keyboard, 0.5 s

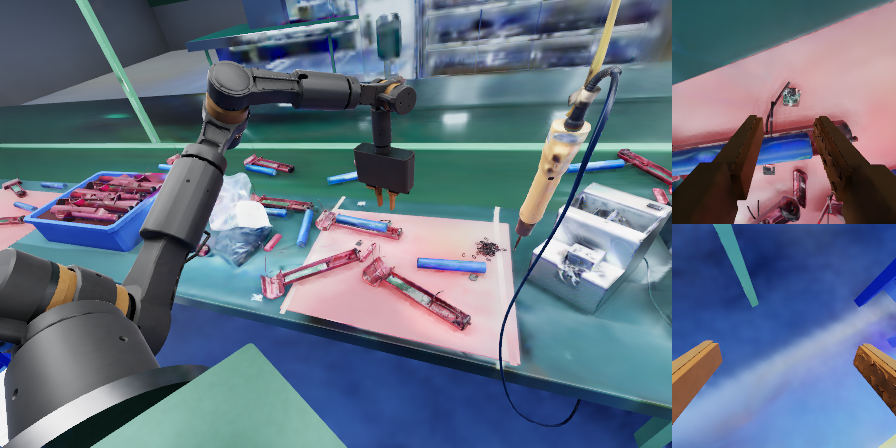R 651 785 -27, 49 75 44, 67 -1 -74, 72. L 58 483 679, 0 100 0, 79 0 -61, 27. Base. Head 46 42. Camera 554, -9 61 78, 99 15 0

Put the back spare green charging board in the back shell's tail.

L> d4 f16 s1 e2 x1
